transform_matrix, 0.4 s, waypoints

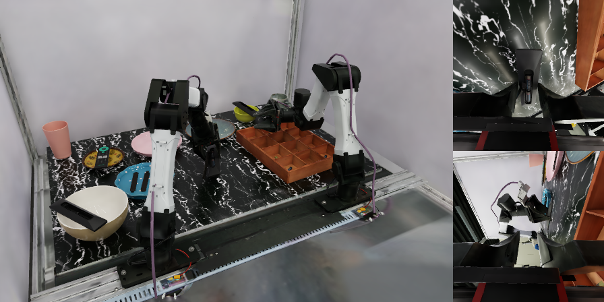R 363 -185 152, 36 93 -1, -2 0 -100, 40. L 350 3 59, 15 -38 -91, -37 -88 31, 44. Camera -633 421 705, 78 -37 -51, -44 -90 0
right matrix: 0.933 -0.024 0.359 0.363 -0.359 0.000 0.933 -0.185 -0.022 -1.000 -0.008 0.152; gripper: 0.040
left matrix: 0.919 -0.367 0.148 0.350 -0.288 -0.877 -0.383 0.003 0.270 0.309 -0.912 0.059; gripper: 0.044

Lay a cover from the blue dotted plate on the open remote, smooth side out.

right matrix: 0.933 -0.024 0.359 0.363 -0.359 0.001 0.933 -0.185 -0.023 -1.000 -0.008 0.152
left matrix: 0.901 -0.393 0.185 0.339 -0.382 -0.919 -0.095 0.011 0.208 0.015 -0.978 0.034; gripper: 0.028
